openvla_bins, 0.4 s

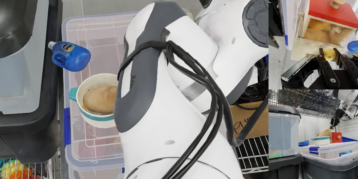R 86 -80 834, -25 2 97, -92 31 -24, 27. Camera 1009, 0 -61 -79

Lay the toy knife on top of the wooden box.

129 120 140 129 123 122 0
